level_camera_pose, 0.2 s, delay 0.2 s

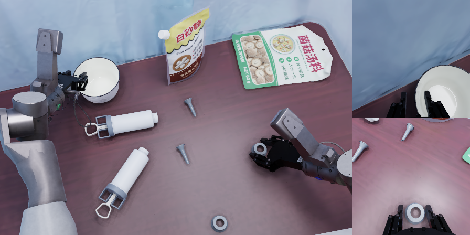R 205 829 310, -54 71 45, 64 -1 77, 41. L -256 790 494, 12 64 76, 99 0 -15, 32. Camera 846, 0 90 43, 100 0 0
R551707328446571545564499577041 L436698374512564576599500485032

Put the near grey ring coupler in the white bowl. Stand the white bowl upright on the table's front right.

R551707328446571546564499577000 L436697374512564576599500485001
